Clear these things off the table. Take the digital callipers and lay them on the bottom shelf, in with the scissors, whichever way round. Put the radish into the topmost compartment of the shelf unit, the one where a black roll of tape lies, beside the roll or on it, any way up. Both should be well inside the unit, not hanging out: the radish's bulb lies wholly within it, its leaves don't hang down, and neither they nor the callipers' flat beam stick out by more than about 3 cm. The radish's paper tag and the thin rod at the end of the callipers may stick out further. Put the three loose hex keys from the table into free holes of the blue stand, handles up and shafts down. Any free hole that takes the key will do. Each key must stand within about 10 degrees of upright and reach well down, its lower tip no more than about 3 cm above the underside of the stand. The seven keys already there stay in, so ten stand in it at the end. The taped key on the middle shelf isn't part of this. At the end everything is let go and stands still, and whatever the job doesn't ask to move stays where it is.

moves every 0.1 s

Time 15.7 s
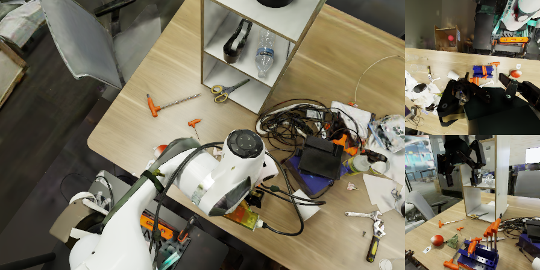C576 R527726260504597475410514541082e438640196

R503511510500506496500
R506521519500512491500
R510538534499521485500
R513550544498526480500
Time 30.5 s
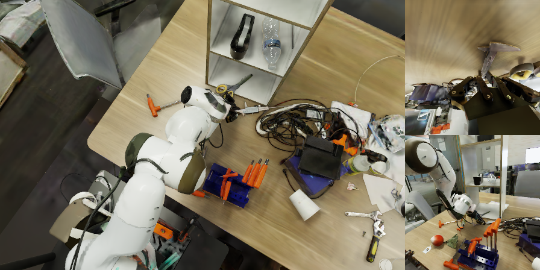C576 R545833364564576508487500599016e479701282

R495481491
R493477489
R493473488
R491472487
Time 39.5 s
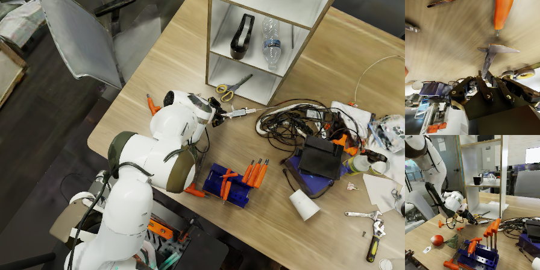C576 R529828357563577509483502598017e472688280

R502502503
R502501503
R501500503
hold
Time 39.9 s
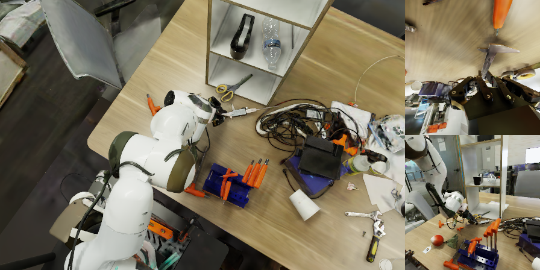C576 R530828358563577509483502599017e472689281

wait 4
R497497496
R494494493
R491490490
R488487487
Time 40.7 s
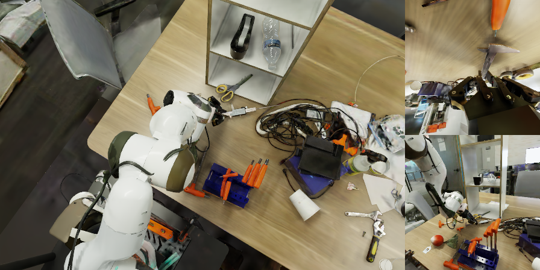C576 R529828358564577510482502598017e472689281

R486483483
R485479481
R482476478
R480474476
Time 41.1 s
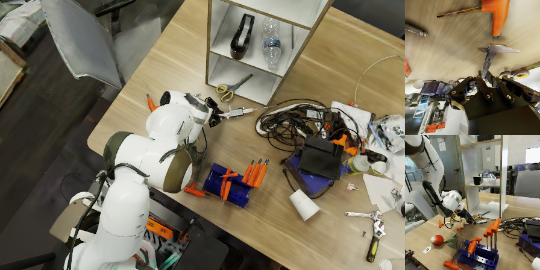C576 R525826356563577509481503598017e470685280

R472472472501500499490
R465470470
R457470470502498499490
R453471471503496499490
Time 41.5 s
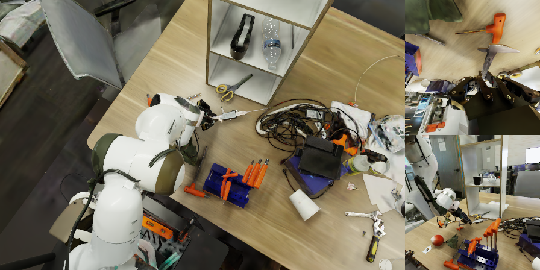C576 R516821351563577510480504598017e466678277

R458473478503489499490
R465475485503484500490
R482479495503479501490
R495484503503477502490
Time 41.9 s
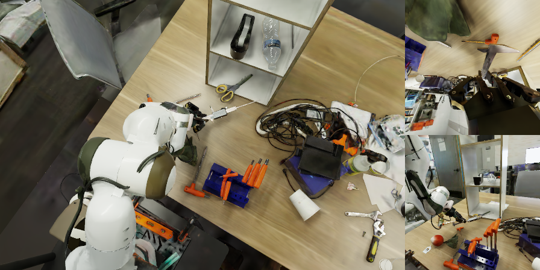C576 R507816350562576521464504593017e462671274

R506488508503476503490
R512491511502476504490
R511494512501478504490
R510495513501481504490
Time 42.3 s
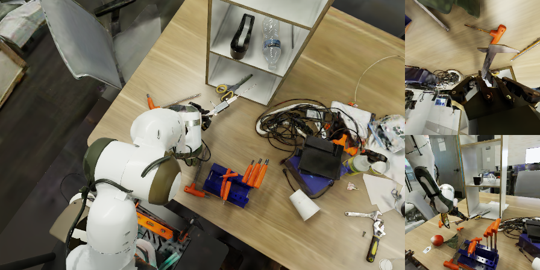C576 R512813354556575535443504582017e465670272

R504498509501487504490
R498501505502493504490
R494503502501496505490
R492504500501498505490
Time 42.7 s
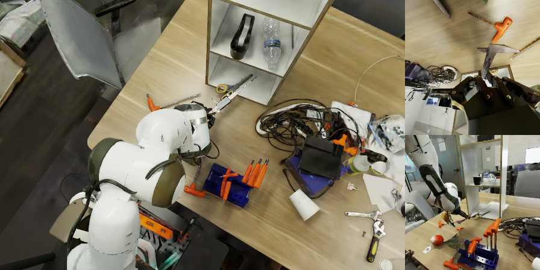C576 R514812356553575539437504577017e467671272

R492504500501498505490
R493503500501499504490
R495503499501499504490
R498502499
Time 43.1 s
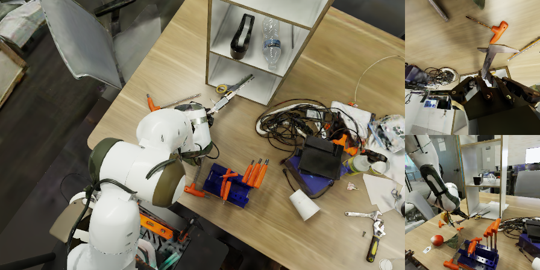C576 R512813356550577540436502577017e467671272

hold
hold
hold
R498500501
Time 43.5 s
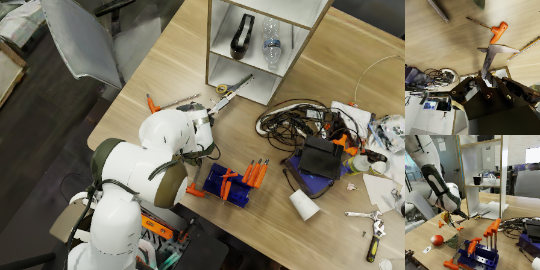C576 R513813356549577541436500577017e468671271

hold
hold
hold
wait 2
R510494505499499501490
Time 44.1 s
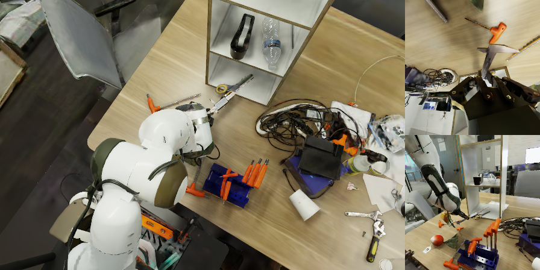C576 R512813356549577541435500576016e469671271

R518489509497498503490
R527484514495496505490
R534481516493495506490
R538484520493494506490
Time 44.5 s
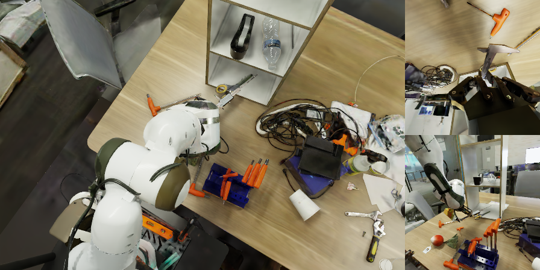C576 R519808360543581539434499575016e471672271

R540489524494493505490
R545499532496491502490
R551508538498490500490
R552516541500489498490
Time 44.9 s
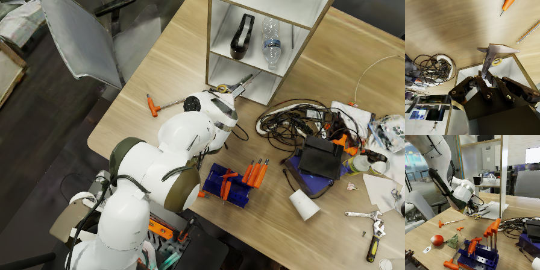C576 R532805368539584538430500571016e477677271

R551521544502489498490
R547523543503490497490
R543524542504491497490
R537523539504491497490
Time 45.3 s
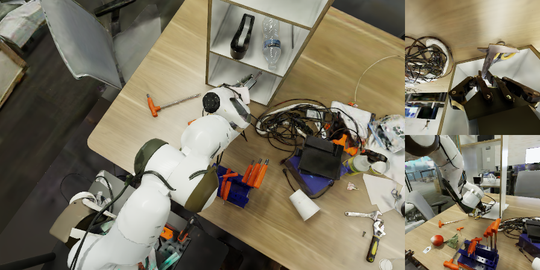C576 R546811377538582543424501565016e488690272

R532521537504492497490
R529520534504492498490
R527518532504493498490
R525517529503494498490
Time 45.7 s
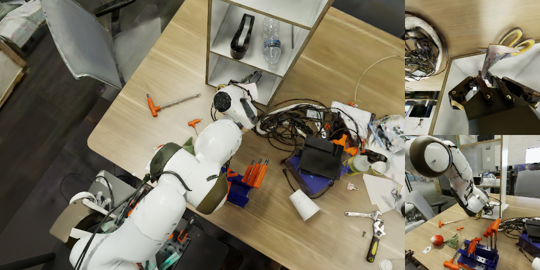C576 R553816386536579549420500560016e495703272

R524517526503495497490
R522516523502496497490
R520516521501497498490
R517515519500497498490
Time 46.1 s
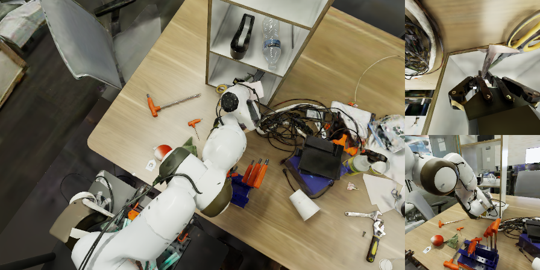C576 R559819391535577553418499557016e499714271

R515514517
R513512514
R511512512
R509511511
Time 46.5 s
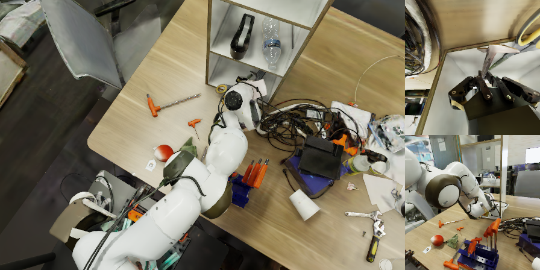C576 R562822394535576554417499556016e500723270

R507511510499499499490
R506511509
R505511508
R505511508
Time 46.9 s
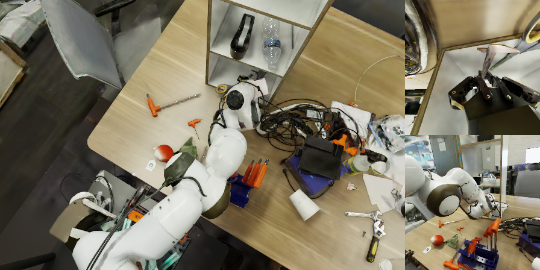C576 R564823397536576555417499556016e500728270

R505510508
R504510508
R503510507
R502510506497499499490
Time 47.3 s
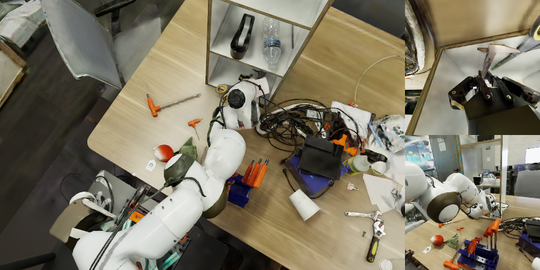C576 R566825398536576555417499556016e498733270

R502509506497499499490
R501509506497499500490
R499508506
R498508506
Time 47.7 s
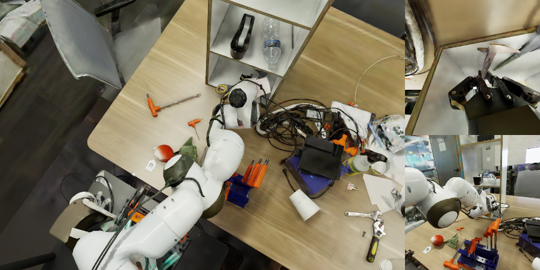C576 R567826399536576555417499556016e497738270

R498508506
R497508506497498500490
R496507506498498500490
R496507506
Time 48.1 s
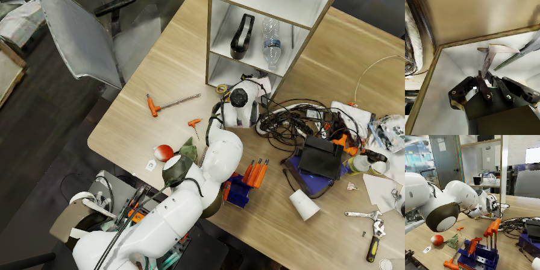C576 R568826400536576555417499556016e496741270

R495507506497498500490
R495507505497499500490e486510507
R494506505497499500490
R493505504497498499490
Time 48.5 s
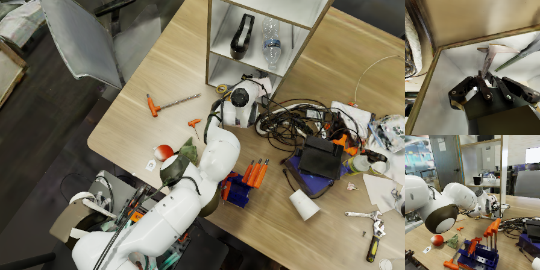C576 R568828400535576554418498557016e494743271

R493502505498497498490
R495502503498497498490
R496502502498498499490
R498502501
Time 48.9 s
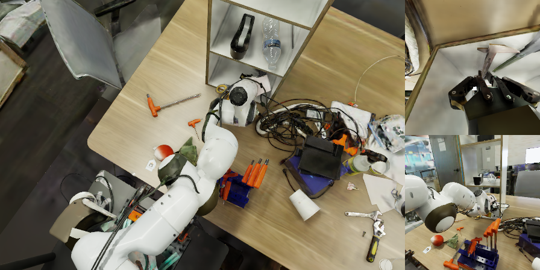C576 R567828401535576554417500555016e493744272

R499502500
hold
R501502499
hold
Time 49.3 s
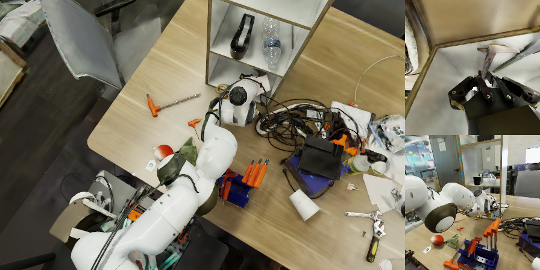C576 R567828401535577554416500555016e492744272

hold
hold
hold
hold
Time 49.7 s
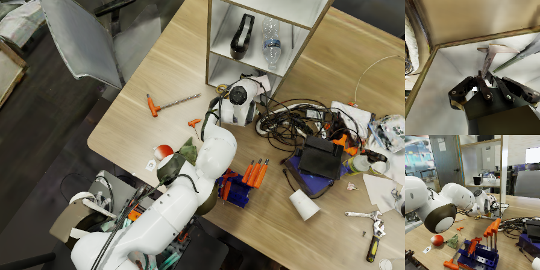C576 R567828401536577553416501555016e492745272

hold
hold
R499500500500500500514
R499500500500500500514
R499500500500500500514
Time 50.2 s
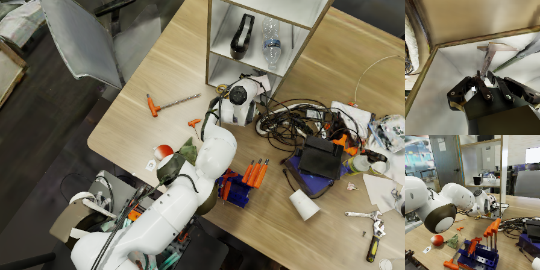C576 R567828401536577553417501555027e492745272

R499500500500500500506
hold
hold
hold
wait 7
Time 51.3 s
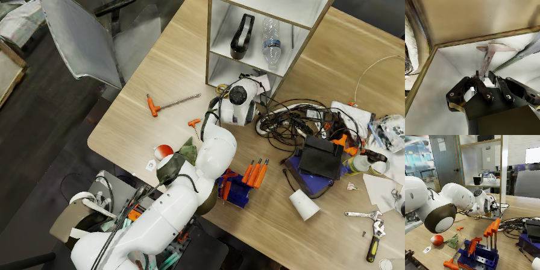C576 R567828401536577553416501555030e492745272

hold
R500498499
R500497498
R499495497
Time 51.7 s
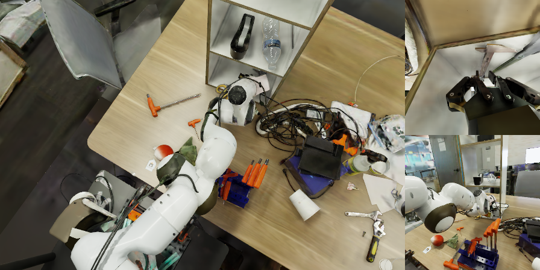C576 R566828401536577553417500555030e492744272

R500494496
R501493495
R501492494
R499491493
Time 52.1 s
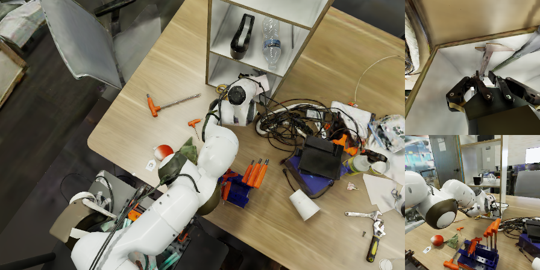C576 R566827401536577553417500555030e494740272

R498490493
R496488491
R495487490
R493487486499499502516
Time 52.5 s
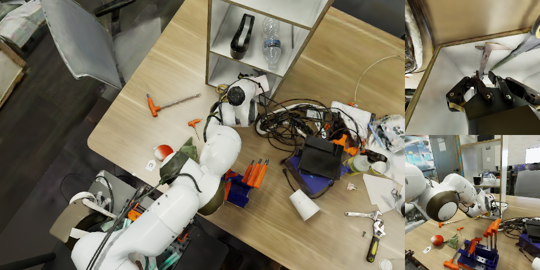C576 R565825399536576554417500555031e496733272

R491488484498498503516
R489489481497497504513
R487490479496496505500
R484491477495495506500
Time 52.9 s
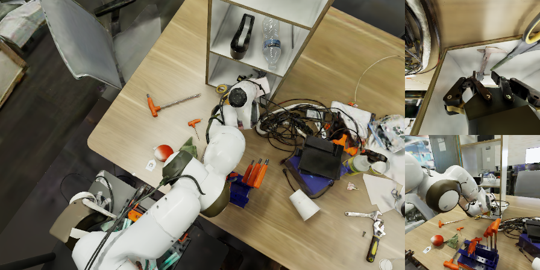C576 R564823395533579552416499554046e500724270

R481491477495493507500e513458488
R477492474494491507500e515459483
R475493472493490508500
R478489466493489508500
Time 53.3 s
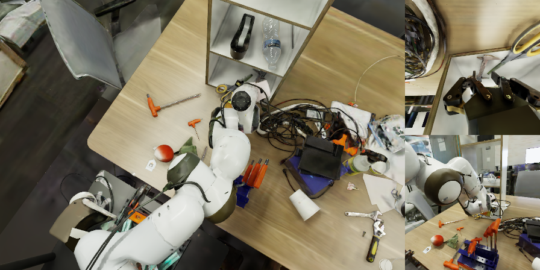C576 R560822388525583550413496550046e504715266

R482486459492488508500
R496475451494489505500
R508466445495490502500
R520460444497491498500
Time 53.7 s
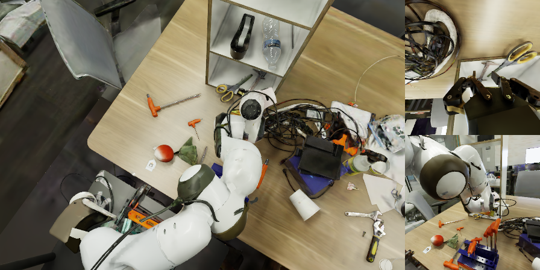C576 R561817376518585549410494543046e511705256

R527456447499493496500
R528458458500494495500
R528461470502494494500
R523472490502494495500
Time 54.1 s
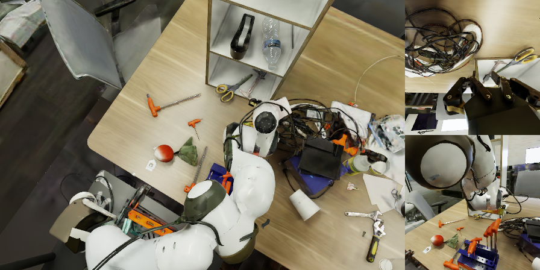C576 R571806362520585549408498540046e515696245

R519482507502495497500
R511490513501496498500
R507495514501497499500e499507507
R507498512
